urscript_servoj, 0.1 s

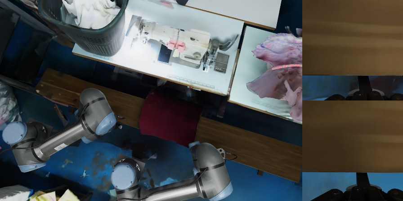R joints -143 -166 -101 11 97 -58, 279 -825 416, 24 -12 -96, 8 -99 14, 0. L joints -131 -171 -123 38 94 -47, 246 -77 413, 24 -11 -97, 9 -99 13, 0. Camera 170 -370 2155, 19 7 -98, 36 -93 0
servoj([-2.4905, -2.8932, -1.7638, 0.1857, 1.6981, -1.0171]) # right
rq_move(255) # right
servoj([-2.2871, -2.9771, -2.1436, 0.6639, 1.6485, -0.8236]) # left
rq_move(255) # left

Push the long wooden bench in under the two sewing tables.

servoj([-2.4793, -2.8930, -1.7591, 0.1834, 1.7010, -1.0134]) # right
servoj([-2.2799, -2.9730, -2.1395, 0.6652, 1.6493, -0.8192]) # left
